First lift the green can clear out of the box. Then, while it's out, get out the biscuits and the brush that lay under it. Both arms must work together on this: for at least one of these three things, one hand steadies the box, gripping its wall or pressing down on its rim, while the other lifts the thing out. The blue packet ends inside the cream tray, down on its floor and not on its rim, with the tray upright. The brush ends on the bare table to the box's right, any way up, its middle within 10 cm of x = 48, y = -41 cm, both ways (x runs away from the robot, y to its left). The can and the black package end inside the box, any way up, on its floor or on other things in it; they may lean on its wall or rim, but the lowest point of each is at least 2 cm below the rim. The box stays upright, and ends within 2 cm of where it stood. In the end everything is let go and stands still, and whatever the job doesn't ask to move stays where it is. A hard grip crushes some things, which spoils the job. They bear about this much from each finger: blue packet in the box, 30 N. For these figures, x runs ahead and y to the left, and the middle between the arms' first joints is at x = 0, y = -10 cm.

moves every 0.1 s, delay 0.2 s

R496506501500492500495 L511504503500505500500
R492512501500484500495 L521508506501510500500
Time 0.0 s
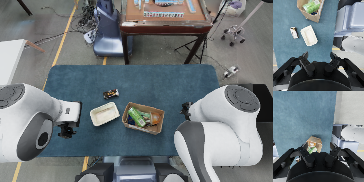C566 R553646271499600498502498400085e554562153 L428648272501600498504498400085e428561155

R491516502500483500491 L531513509501513500500
R494514502500485500494 L532514509501513499500
R496509502501489500500 L526511507500511499500
R495509502501488500494 L527510508501511500495
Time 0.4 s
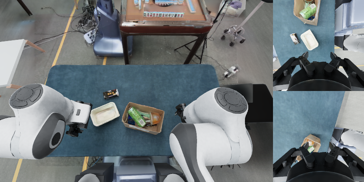C566 R550651271499600498522498402076e556561154 L437651274501600499489499401085e427560158

R494512502500486500494 L529511509501513500495
R495511501500488500500 L529511509501512499500
R495511502500488500495 L527511508500512499500
R494511502500486500495 L528510509501513499500
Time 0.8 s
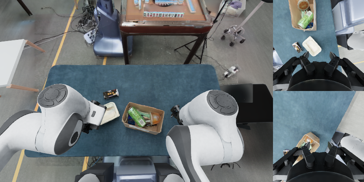C566 R547654271499600499540499408068e558560156 L448656277501600500471500404080e426558164

R494511502500488500500 L529510508501511500500
R495511503500489499494 L529512508501511500500
R495511502500487499494 L528511509500513500500
R494510501500488500500 L527510508500512499500
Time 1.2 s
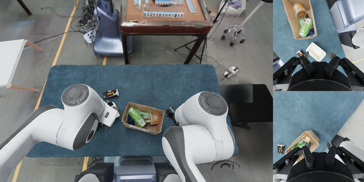C566 R545659272500600499556499417062e560559159 L460660280501600501455502411080e426556172

R494511502500488501495 L529511509500512499489
R495511502501486500495 L529511509501513499489
R495511502501488500500 L528510508501511500493
R494511502500488500494 L528511508501511500500
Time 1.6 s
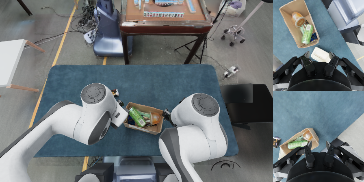C566 R542663272500600499573499431052e561558162 L473665283502600502436503423069e429554182

R494511502500486500494 L528511510501514500500
R495510502500488500500 L527511508500512500500
R495510502500490500489 L526510508500510500500
R496509502500490500489 L521508508501510500500
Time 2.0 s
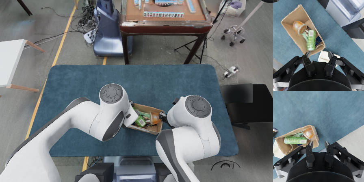C566 R539667273500600500584500446046e562557165 L485670286502600503424504435069e432554190

R496508502500491499493 L521508507501509500500
R497508501500493499500 L517508505500507500500
R498504501500495500500 L510504504500504500500
R498505501500495500500 L508502503500504500500
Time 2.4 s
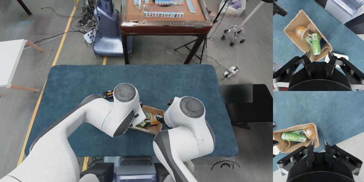C566 R537670273501600500590499456035e563557168 L492673288503600503417504445069e435554197

R498505501500494500500 L508503503500504500500
R497506501500494500500 L509504503500503500500
R498505501500495500500 L507504504500503500500
R498505502500495500500 L507503502501503500500
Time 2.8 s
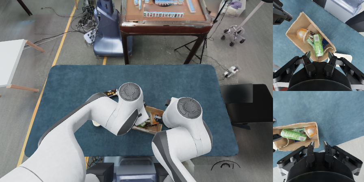C566 R536672273501600500593499464035e563556169 L496674289503600503413504450069e437555200

R498505502500495500500 L508503502501503500500
R498505501500495500500 L507504502500503500500
R499503501 L504502503
L501500502
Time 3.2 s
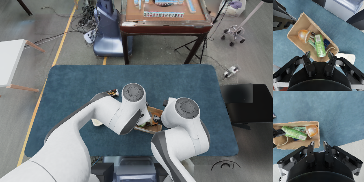C566 R535673273501600500595499470035e563556171 L498675290503600504412505454069e438555202

hold
hold
hold
hold
hold
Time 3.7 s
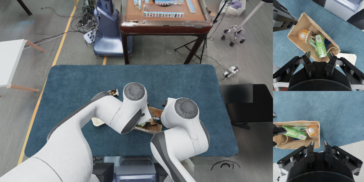C566 R535674273501600500596499472035e563556171 L499675290503600504411505454069e438555203

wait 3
R500508499 L498512501
R500517499500501500500 L495523502500501500500
R500527499 L495534503
R499530499 L496536504
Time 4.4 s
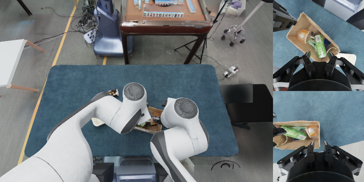C566 R535675273501600500596499472035e563556173 L498677290503600503411504455069e439555204

R499518499 L499520503
R500513500 L501516502
R500512500 L501516501
R500512500 L501516501
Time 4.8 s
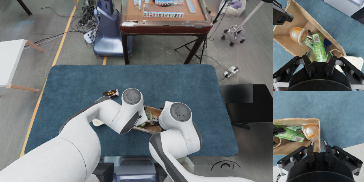C566 R535685273501600500596499471035e560554181 L497689291504600503411505455069e442558212

R500507500500501500465 L501516501
R500498500501501500465 L501511502
R500498499500500500469 L501513501
R500499498500500500478 L501514501
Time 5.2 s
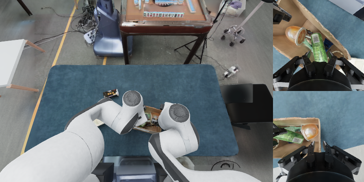C566 R535689273501600500596499470027e559554184 L497695291504600503411504455069e443559215

R500499499500500500487 L501510501
L501507501
L501508501
L501509501
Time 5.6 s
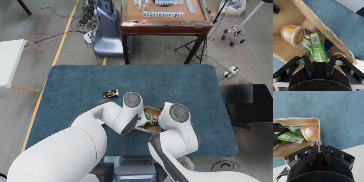C566 R535688273501600500596499470005e559554183 L497699291503600503411504455069e444560218

L501506501
L501502501501496500500
L501500500500491499500
L501501499500488499493
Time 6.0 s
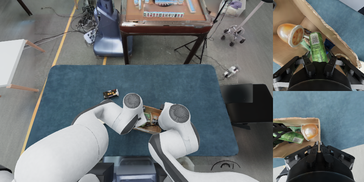C566 R535688273501600500596499470005e559554183 L497701291504600503411505454069e445561219

L501501498500488500493
L502500499500494500460
L502500499500499500460
L500500500500500500460
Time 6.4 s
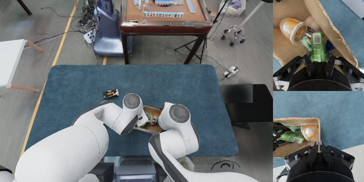C566 R535688273501600500595499470005e559554183 L497702291504600503419505441060e445561219

L499501499500500500460
L499501499500500500460
L499501499500500500460
L500493499500498500490
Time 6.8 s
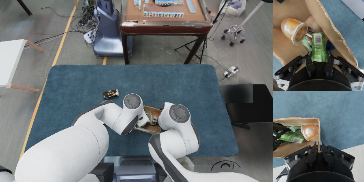C566 R535688273501600500596499470005e559554183 L497701290504600503419505441055e445561219

L501486499500496500490
L502476499500493500490
L504471500500491500490
L504467500500490500490
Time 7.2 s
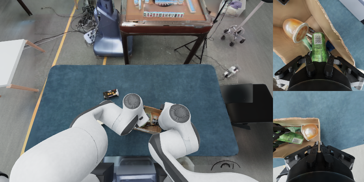C566 R535688273501600500596499471005e559554183 L497698290504600503422505438055e444560217

L504463502500489500490
L502454504500488500490
L500448505500488501490
L498446505500489501490
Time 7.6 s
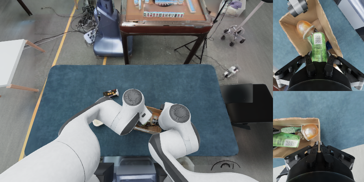C566 R535688273501600500596499470005e559554183 L498685290503600504433505426055e440557208

L496448504500490500490
L496460504500493500490
L497470503500495500490
L500486502
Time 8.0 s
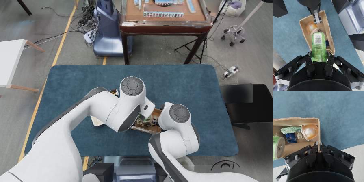C566 R535688273501600500596499470005e559554183 L496662292502600504445505416055e436554197

L501495501
hold
L502498501
L502497502
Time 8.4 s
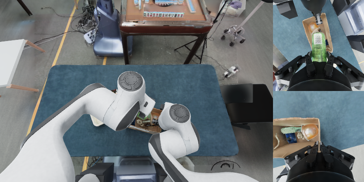C566 R535688273501600500596499470005e559554183 L495660292502600504447504415055e434554195

L502497502
L501498501
hold
hold
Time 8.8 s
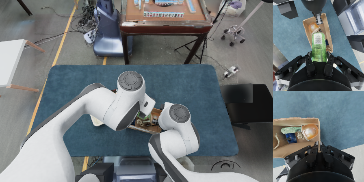C566 R535688273501600500596499470005e559554183 L496659292502600504447505415055e434554195

hold
R500500500500500500525 L489499497500497500490
R500500500500500500525 L477499494500494500490
R500500500500500500523 L465500492500492500490
R501502497499500500514 L463501491500491500490
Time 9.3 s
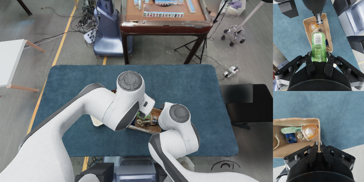C566 R535688273501600501596499470012e559554183 L493659292502600504450505414055e434554194

R501501498499500500505 L465501491500492500490
L479500494501495500490
R500497500500500500505 L478500494501495500490
R500494499500500500505 L473501494500493500490
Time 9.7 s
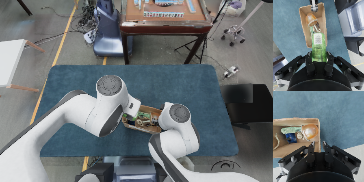C566 R535688273501600500595499470030e559554183 L478659288501600505461505408055e429554185

R500491499 L462502492500491500490
R500493499 L473500494501494500490
R500491500 L477499493501495500490
R500489500 L473501493500493500490
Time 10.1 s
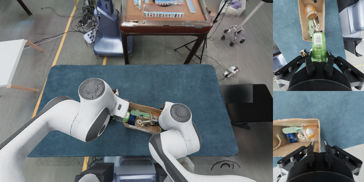C566 R535686273501600500595499470035e560554181 L468659286501600505471505405055e427554179

R500484500 L461501492500491500490
R500488499 L473500493500495500490
R497490500 L477500493500495500490
R494490502 L473501493500493500490
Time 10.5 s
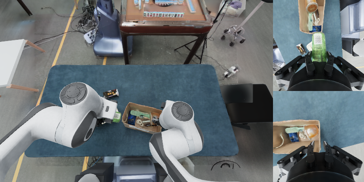C566 R535681273501600500596500470035e561555177 L455659283501600505481505402055e425556171

R493486504500500500500 L461501492500491500490
R495489502 L473500493500495500490
R492495504502499502511 L477500494500495501490
R486498506503498503511 L473500494500493501490
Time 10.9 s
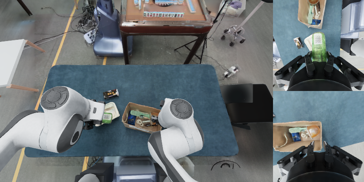C566 R533676275501600501596499471035e562555176 L443659280500600505492505400055e424557165

R481498508503498503507 L462500491500491500490
R488499506502498502500 L473499493501494500490
R487501508502499502507 L477500494501495500490
R485503509502499502508 L473501494500493501490
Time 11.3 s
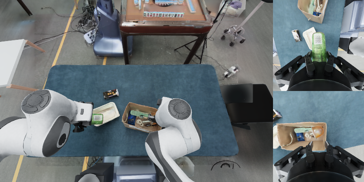C566 R528675277498600504596503473045e562555176 L432659278500600505502505400055e424559161

R480504511503498502505 L462501491500491500490
R486503508502498502500 L474500493500495500490
R488503507502499502508 L478500494500495500490
R486502509502498502508 L472501494500493501490
